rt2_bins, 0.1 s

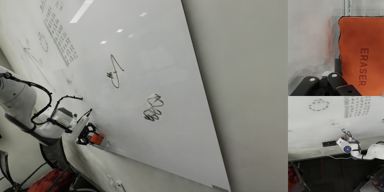R 725 76 259, 43 -27 -86, -70 50 -51, 54. Camera -10 -501 614, 95 22 -23, 13 -93 -34

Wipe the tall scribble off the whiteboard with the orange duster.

0 122 122 139 125 114 125 152
